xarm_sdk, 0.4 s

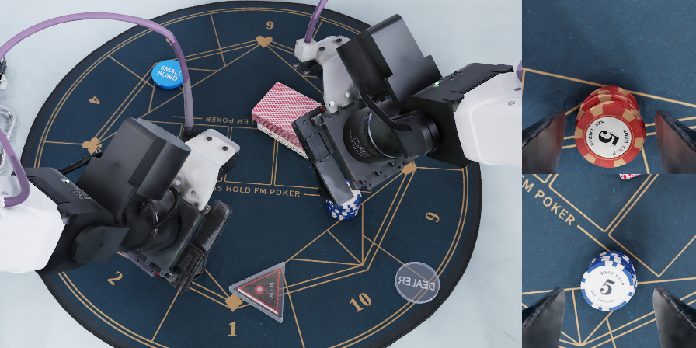R 323 -64 68, 44 35 -83, 60 -80 -1, 58. L 239 125 27, 47 -32 -82, -58 -81 -1, 58. Camera -127 16 731, 56 2 -83, 4 -100 0
right.set_servo_cartesian([323.3, -63.9, 67.9, -179.0, -34.1, 36.5])
right.set_gripper_position(574)
left.set_servo_cartesian([239.2, 124.6, 27.5, -179.3, -34.8, -35.9])
left.set_gripper_position(570)

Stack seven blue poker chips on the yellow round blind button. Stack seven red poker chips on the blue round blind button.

right.set_servo_cartesian([324.4, -60.4, 52.8, -179.4, -34.4, 36.6])
right.set_gripper_position(570)
left.set_servo_cartesian([239.3, 124.5, 27.8, -179.3, -34.8, -35.9])
